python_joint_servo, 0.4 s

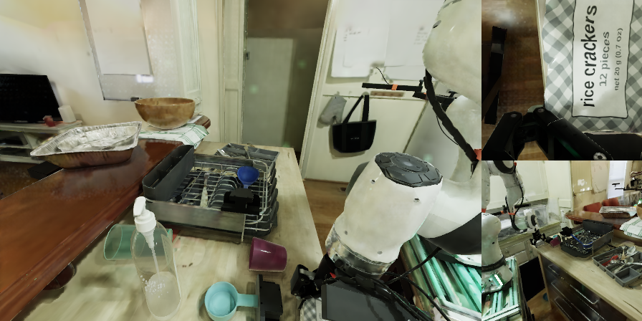R joints 43 22 1 -146 -27 172 147, 317 336 11, 11 3 -99, 97 22 11, 74. Camera 385 610 458, 36 -82 -44, -91 -41 3
arm.servo_j([0.755, 0.381, 0.009, -2.542, -0.468, 2.996, 2.565])
arm.gripper.move(0.074)

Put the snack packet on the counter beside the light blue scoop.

arm.servo_j([0.782, 0.394, -0.014, -2.515, -0.468, 2.983, 2.587])
arm.gripper.move(0.085)
